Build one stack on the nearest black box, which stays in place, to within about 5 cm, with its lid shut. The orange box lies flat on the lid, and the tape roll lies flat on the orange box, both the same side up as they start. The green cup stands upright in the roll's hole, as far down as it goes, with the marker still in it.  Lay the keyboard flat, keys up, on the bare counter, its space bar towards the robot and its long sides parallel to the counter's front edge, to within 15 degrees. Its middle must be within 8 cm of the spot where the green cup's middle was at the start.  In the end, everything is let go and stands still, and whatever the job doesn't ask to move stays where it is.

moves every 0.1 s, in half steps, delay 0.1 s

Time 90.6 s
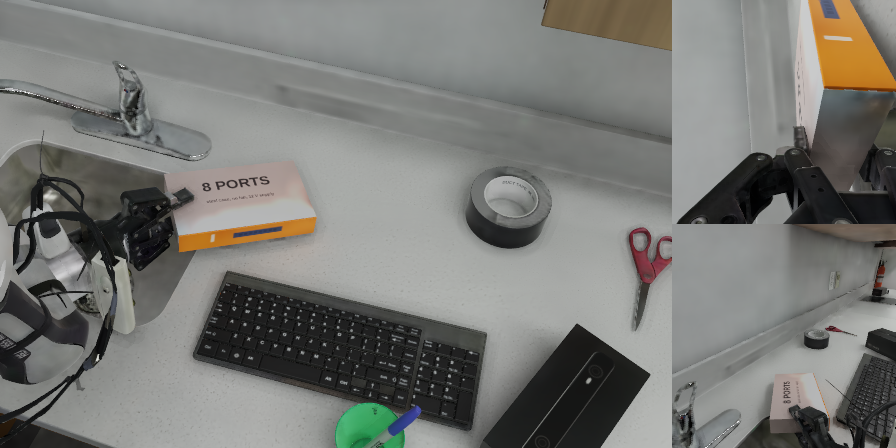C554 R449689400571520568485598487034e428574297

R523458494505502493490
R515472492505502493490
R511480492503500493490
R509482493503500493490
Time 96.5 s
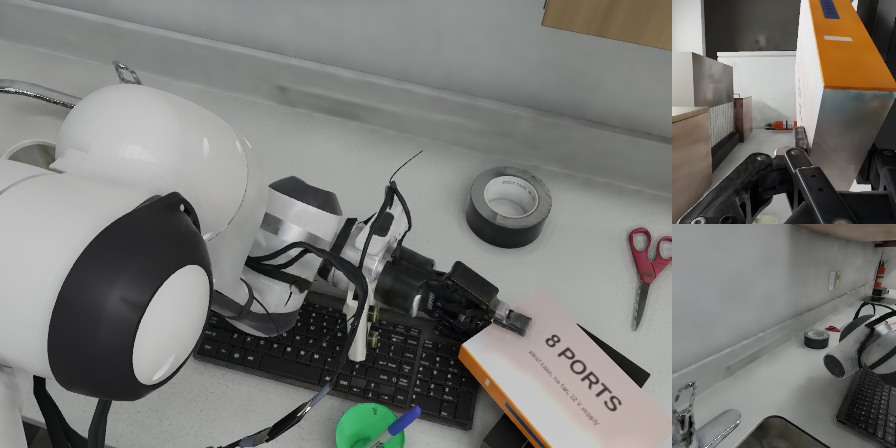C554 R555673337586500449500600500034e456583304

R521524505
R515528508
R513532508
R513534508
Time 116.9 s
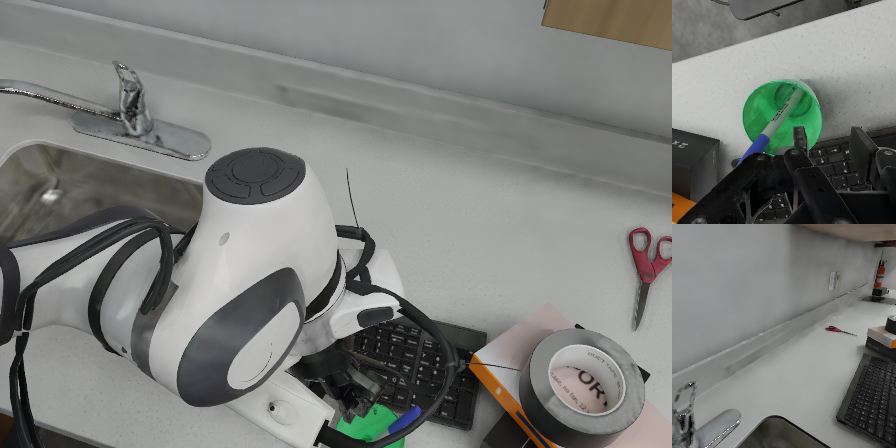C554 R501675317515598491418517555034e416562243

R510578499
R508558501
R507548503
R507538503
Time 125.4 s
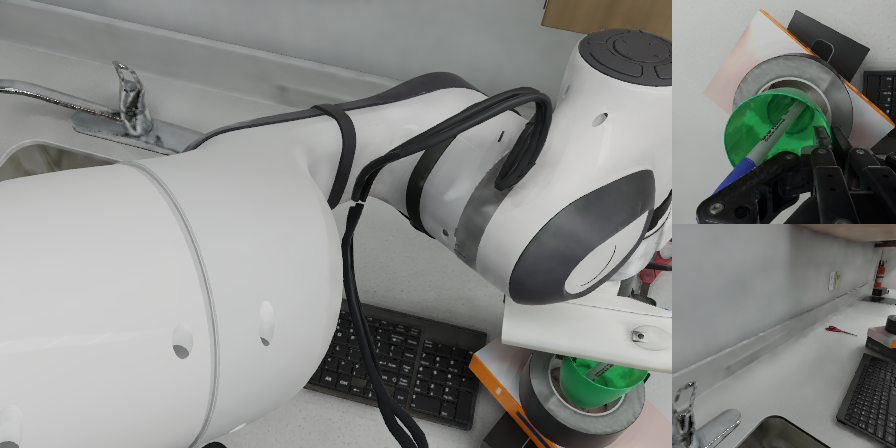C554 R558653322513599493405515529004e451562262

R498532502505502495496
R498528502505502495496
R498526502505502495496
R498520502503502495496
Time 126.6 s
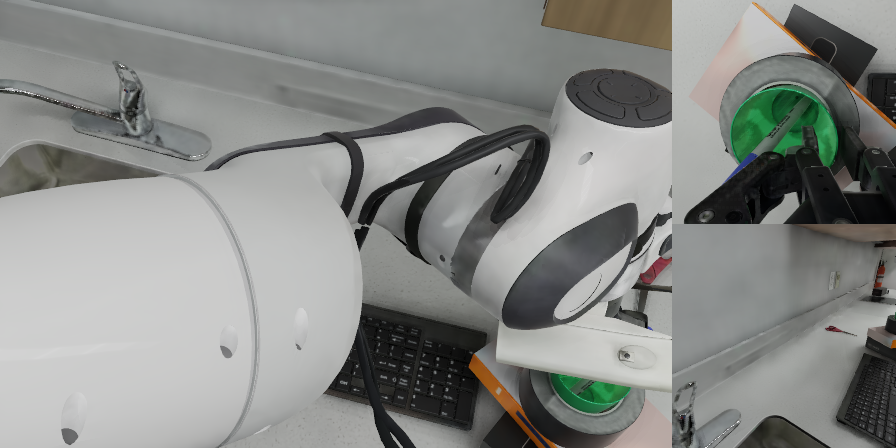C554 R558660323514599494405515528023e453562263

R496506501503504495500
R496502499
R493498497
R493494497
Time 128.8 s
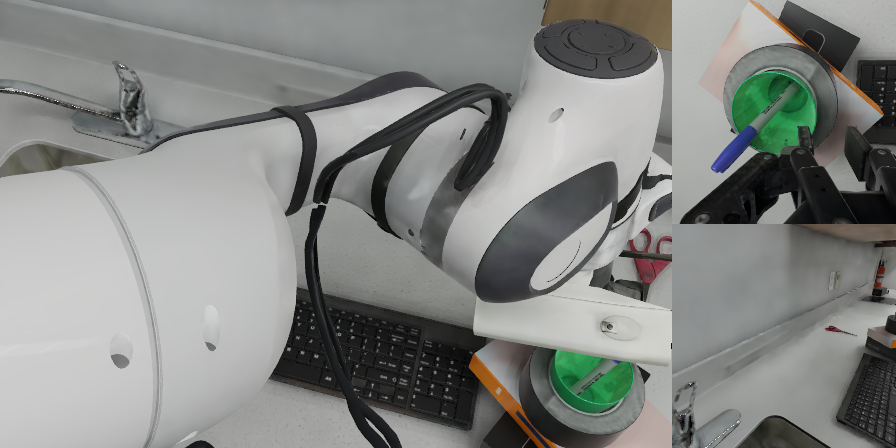C554 R552650326517598496406518530031e446561259

R334582555500498512507
R342588564504500512514
R351590573505500509507
R378594591508500511514
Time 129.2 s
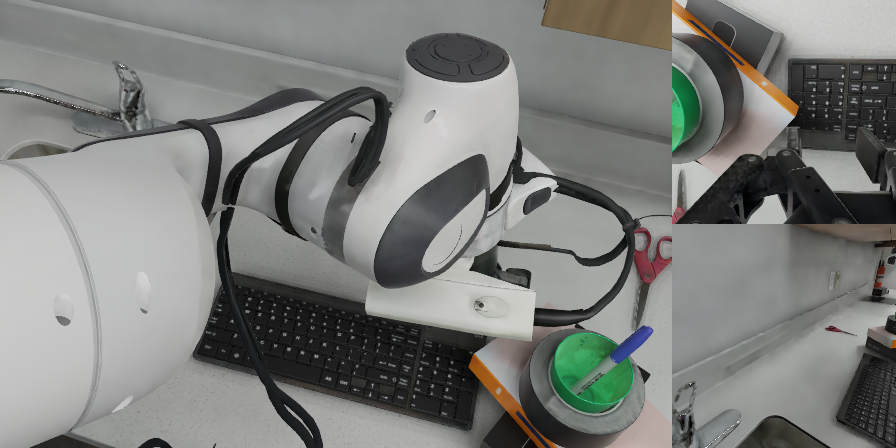C554 R530662336512599495405513528046e442560259

R399598606508502513507
R428602626506502515513
R450610641505502518507
R468602638505502518510
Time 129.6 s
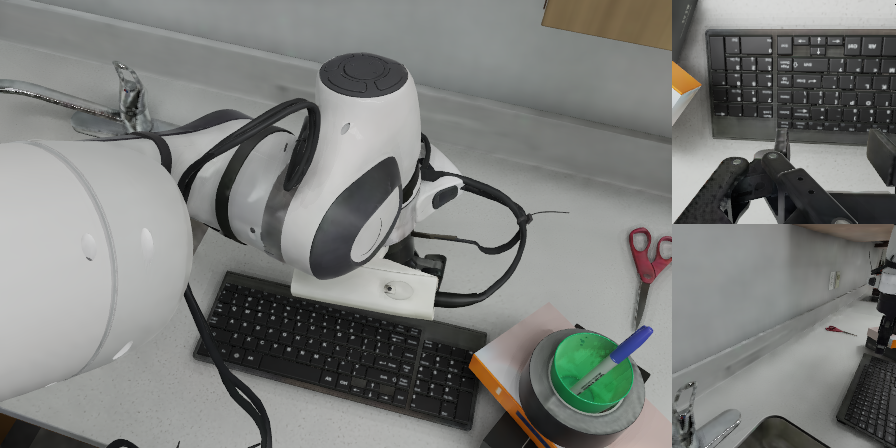C554 R514676350509600498404509527061e444561265

R479592633504504516500
R490570607504504514505
R494550584504504512500
R498526557503504510500
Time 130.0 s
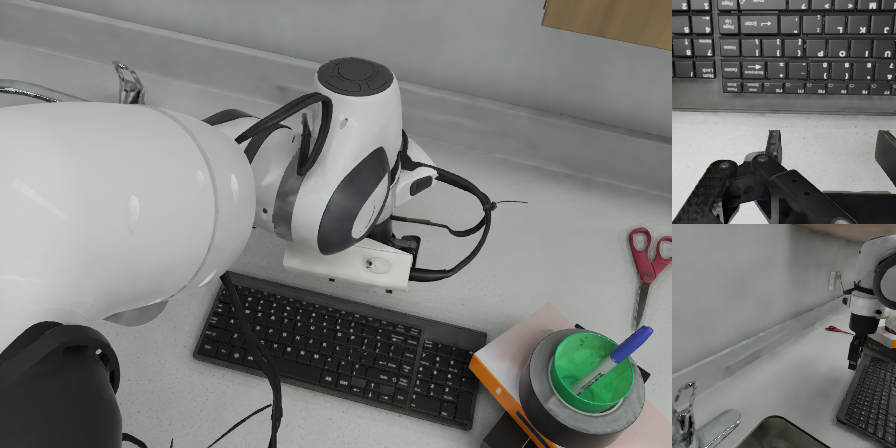C554 R509690366504600499404504527069e453566277

R500510538503502508500
R500502526501502506500
R497498519501502506500
R494500515501502506500
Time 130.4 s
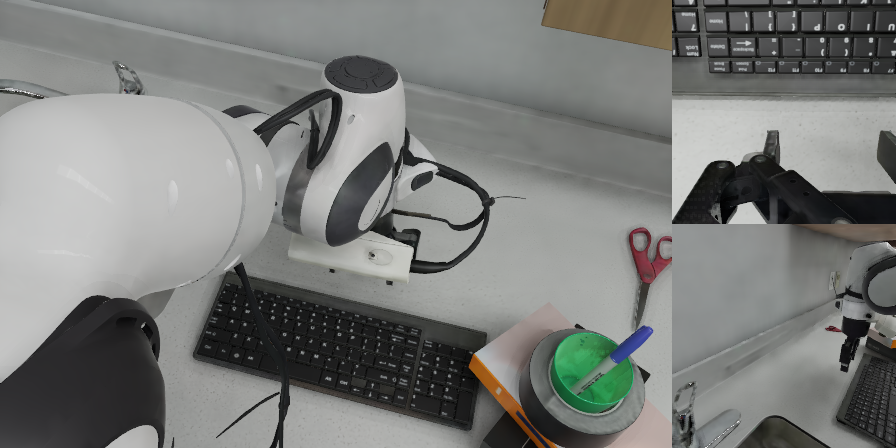C554 R510692370503600500404503528070e456568281

R494500513501502506500
R496502511501502506500
R497502507
hold
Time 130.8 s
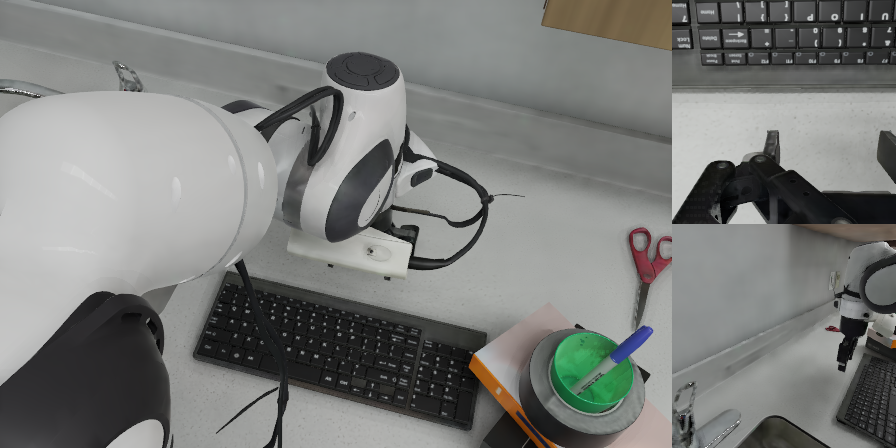C554 R509692372502600501404501529070e456568281

hold
R501498496
R501498496
R501498496
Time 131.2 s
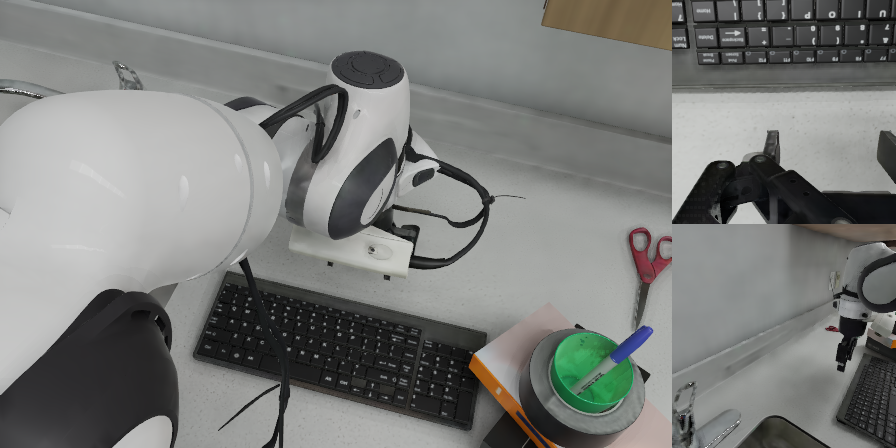C554 R509692372500600500404500529070e457569282

hold
hold
hold
hold
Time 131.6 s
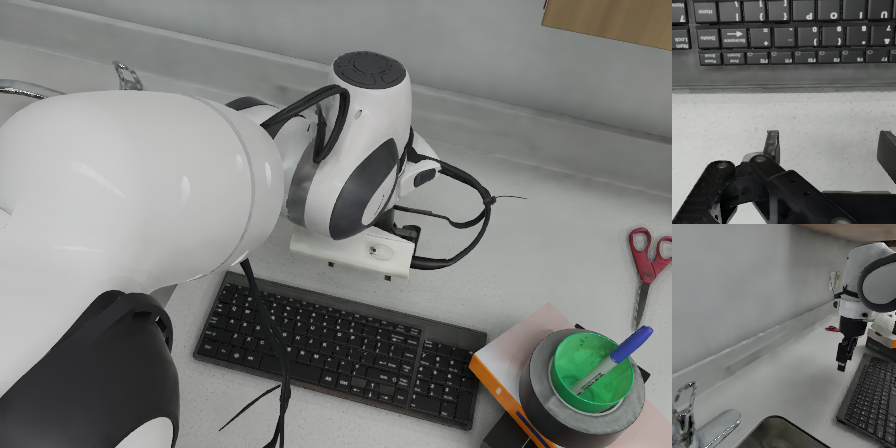C554 R509692372500600500404500529070e457569282

R497522496
R497546494
R496566488
R498576488
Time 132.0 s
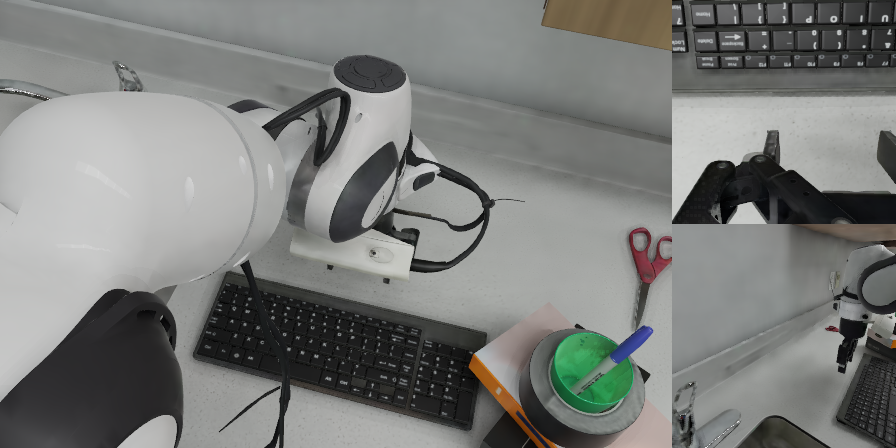C554 R509694371499600499404499529070e458569282

R497558478
R497536468
R495516456
R492504447503500493500
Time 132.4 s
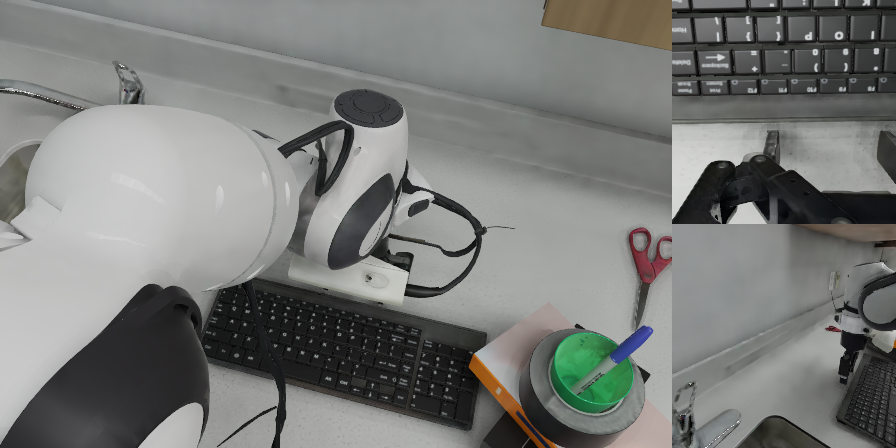C554 R507703368498600499404498529070e459571284

R487496429503500493500
R481492414
R475494399
R472494391
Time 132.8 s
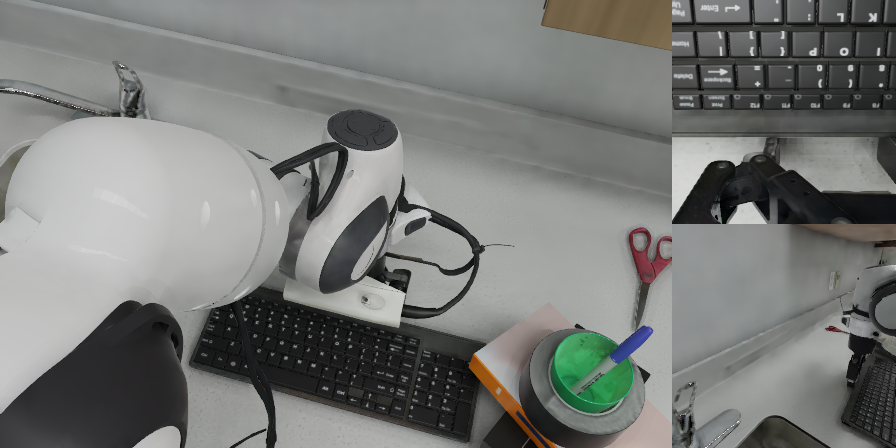C554 R506704362499600499404499529070e457569281

R472494393
R475494403
R477494414
R485494438
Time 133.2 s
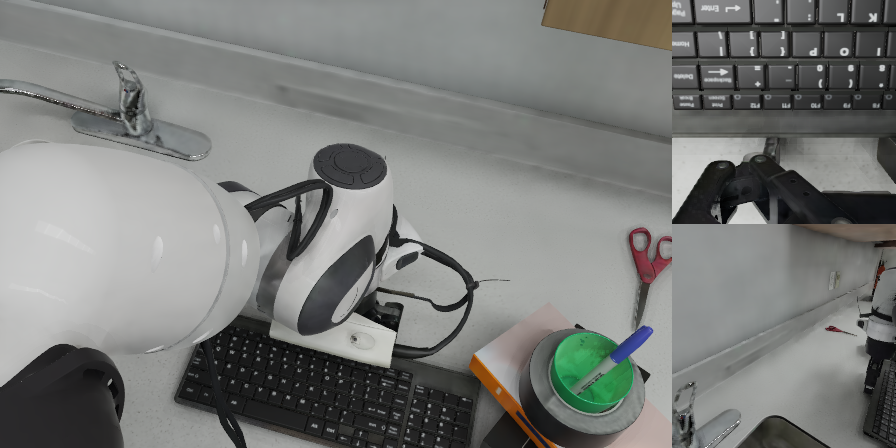C554 R503704350499600499404499529070e453565275

R488494445
R489496451
R491498453
R491498453
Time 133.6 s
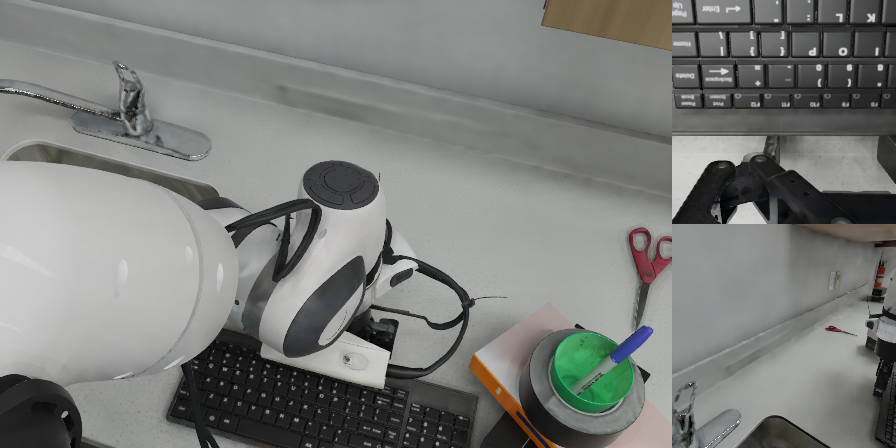C554 R501703345499600499404499529070e450563271

R491498455
R491500455
R491500455
R492500459
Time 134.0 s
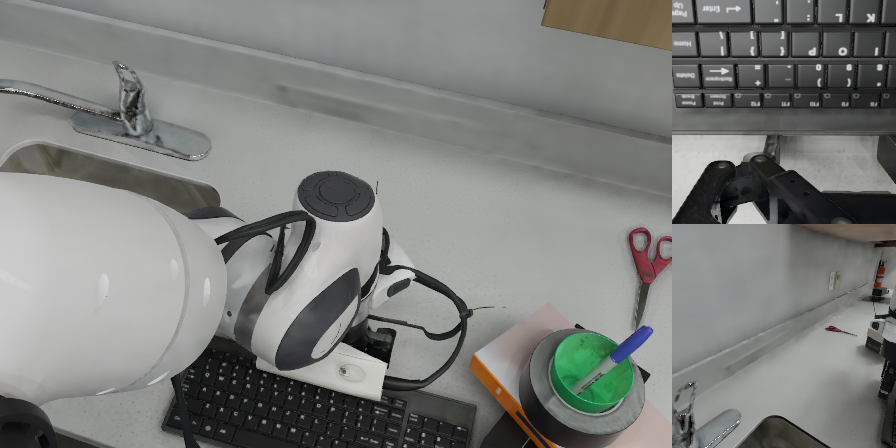C554 R500703342499600500404499529070e448563269

R492500463
R495502468
R496502472
R496502474
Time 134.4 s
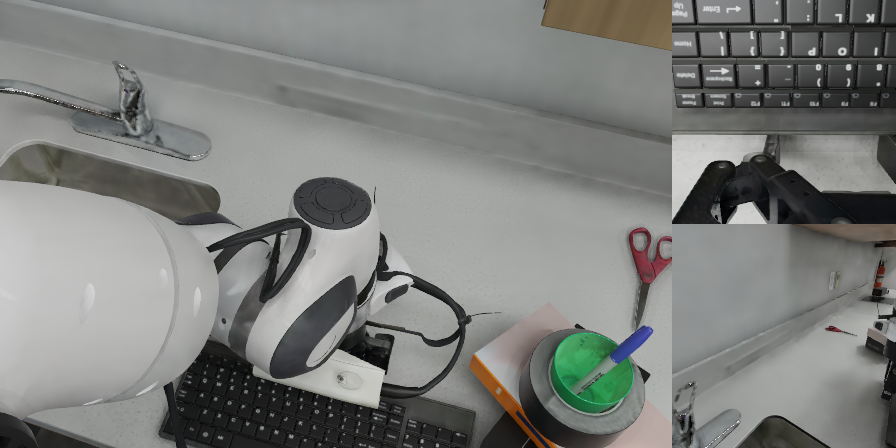C554 R500703341500600500404500529070e447562268

R496502474
R496502476
R497502482
R499500490
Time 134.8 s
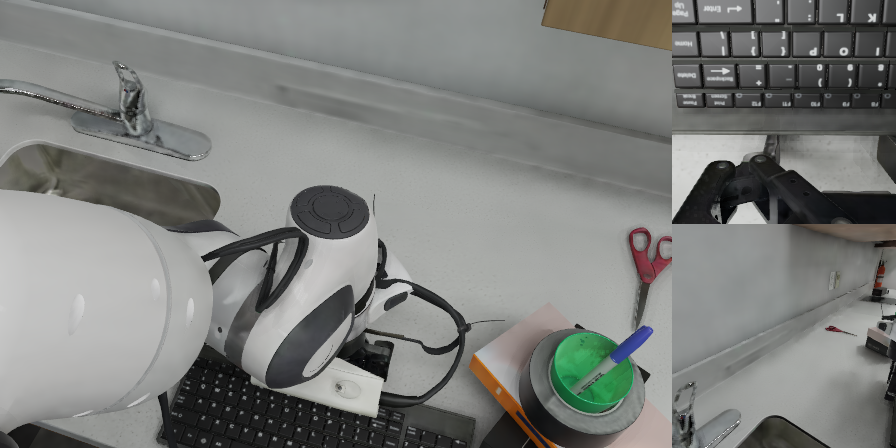C554 R500703338500600500404500529070e446562267

hold
hold
R499500504
R499500506
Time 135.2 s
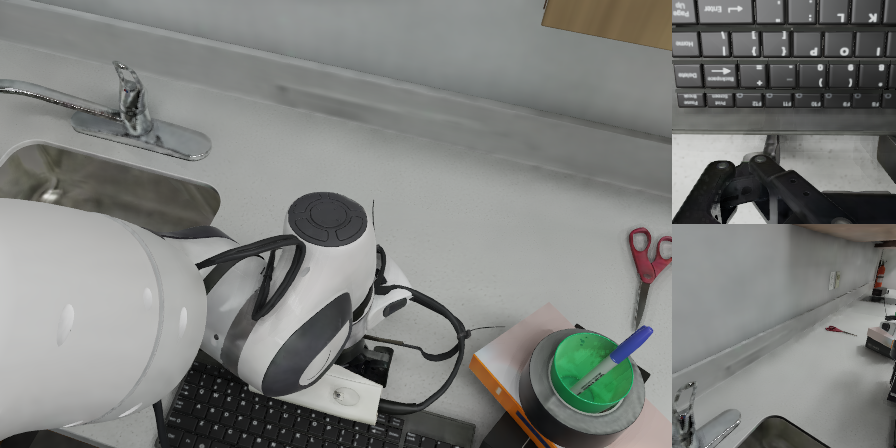C554 R500703337500600500404500529070e445561266

R499500506
R499500506
R499500506
R499500504
R499500504
R501500504
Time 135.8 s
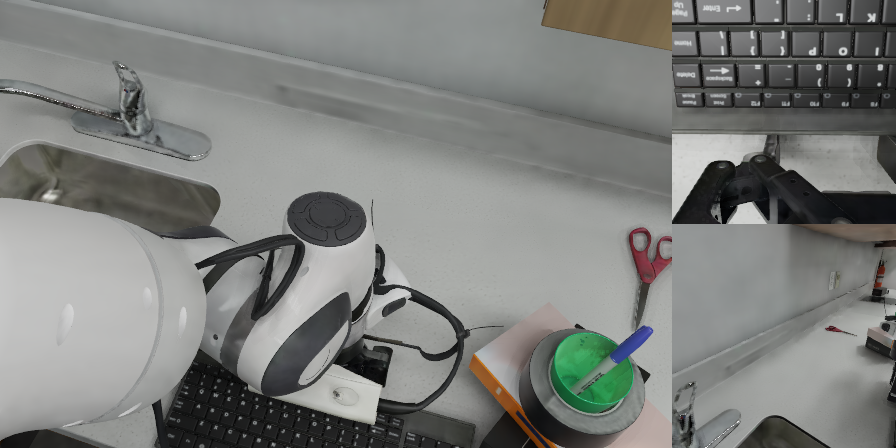C554 R499703337500600500404500529070e445561266

R503500504
R505500503
R505500503
R505490509
R509480517
R508448525
R509418533
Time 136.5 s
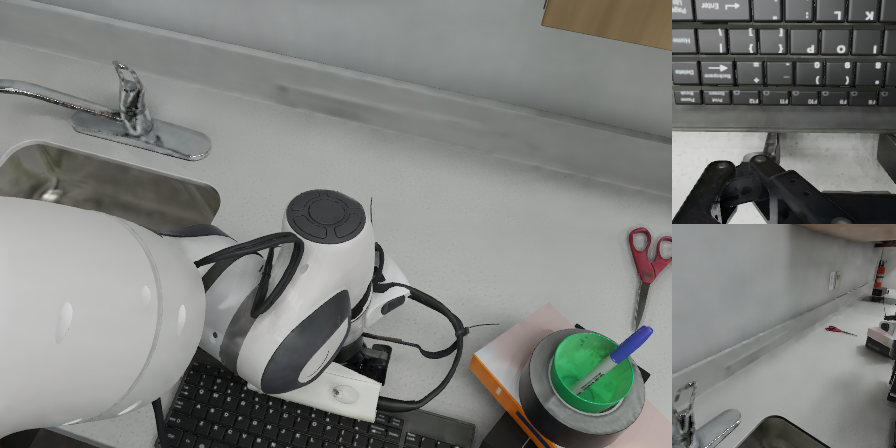C554 R499702337500600500404500529070e445561265

R505388534500500500508
R500368530502502500508
R496372525502502500510
R491384520
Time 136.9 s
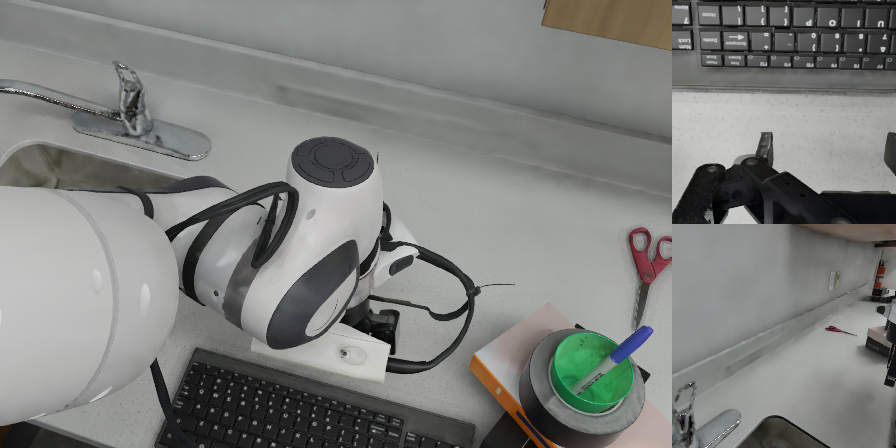C554 R501689342501600499404501527079e441560262

R490414516
R490438514
R492464511
R493480509
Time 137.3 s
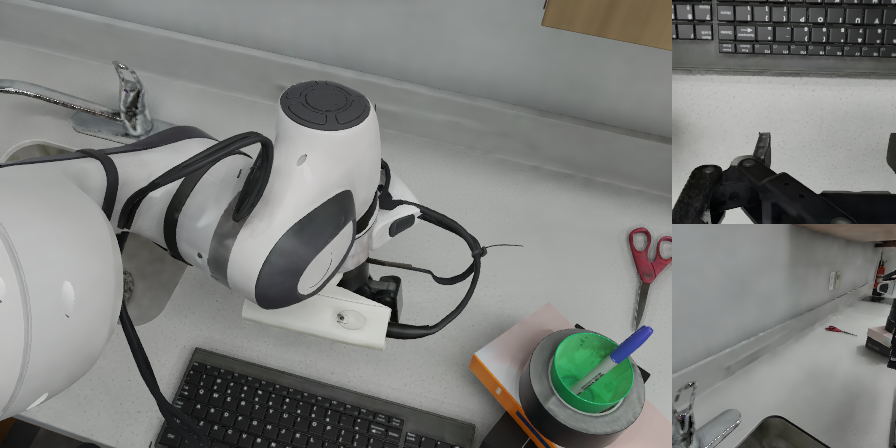C554 R500676343501600499404502527081e436559257

R493488509
R493490509
R495490507
R497492505
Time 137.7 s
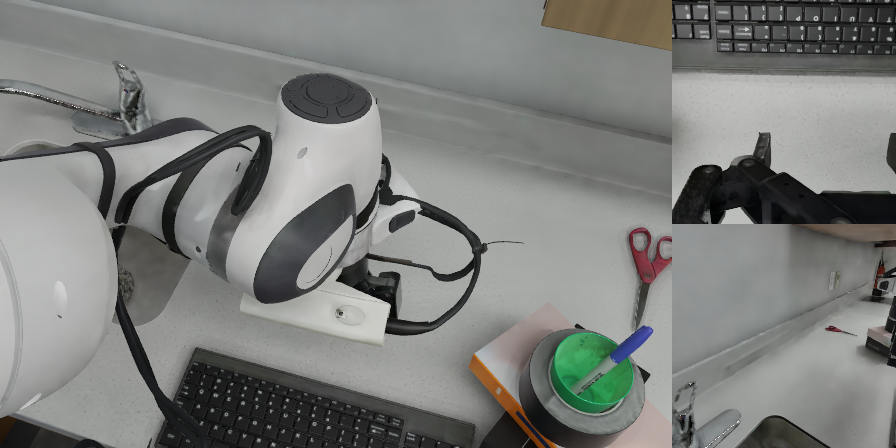C554 R500675344500600499404501528081e435559256

R498496502
hold
hold
hold
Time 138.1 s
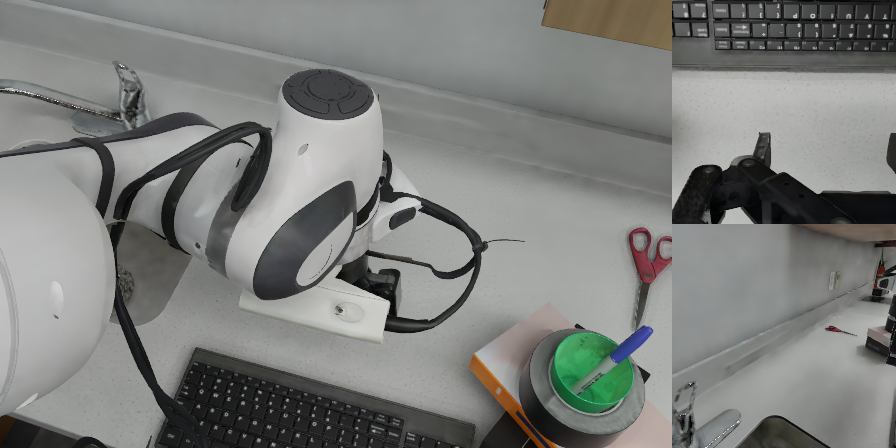C554 R500674344500600500404500528081e435559256

hold
hold
hold
hold
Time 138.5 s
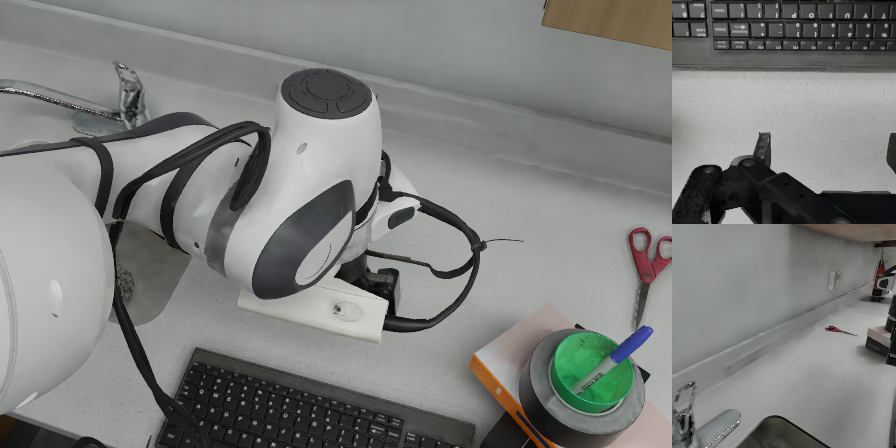C554 R500674344500600500404500529081e435559256

hold
hold
hold
hold
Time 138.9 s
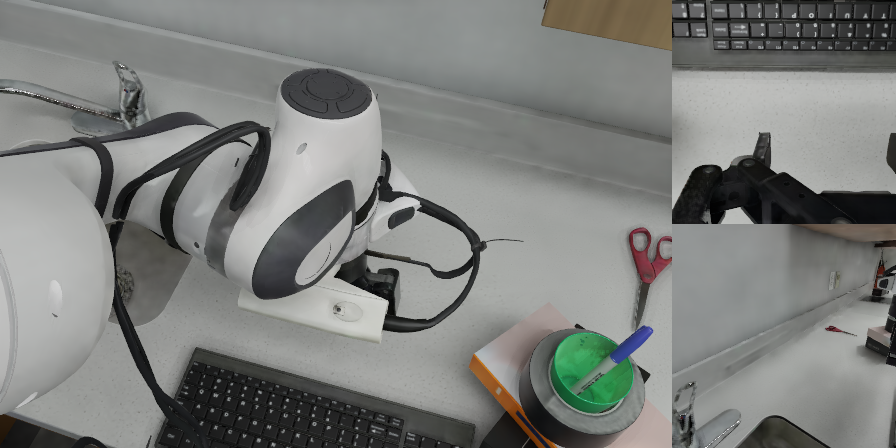C554 R500674344500600500404500529081e435559256

hold
hold
hold
hold
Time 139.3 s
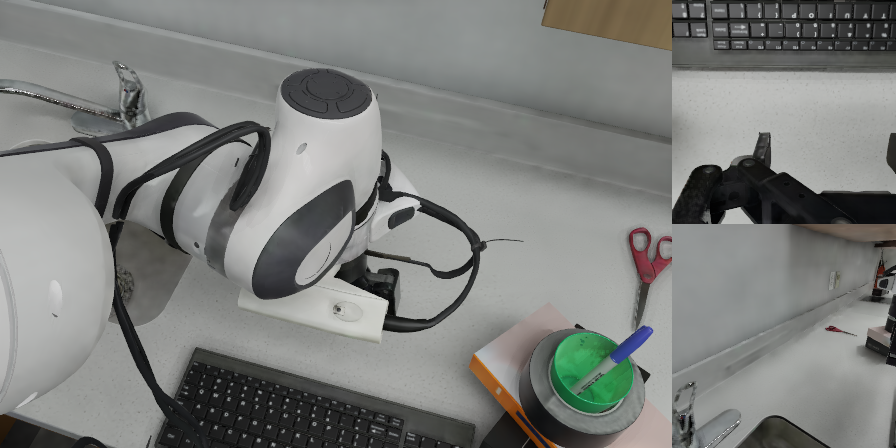C554 R500674344500600500404500529081e435559256

hold
hold
hold
hold
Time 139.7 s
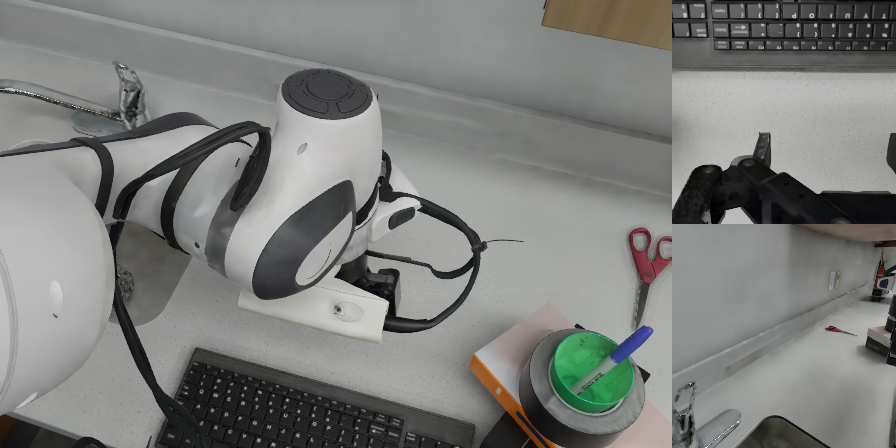C554 R500674344500600500404500529081e435559256

done
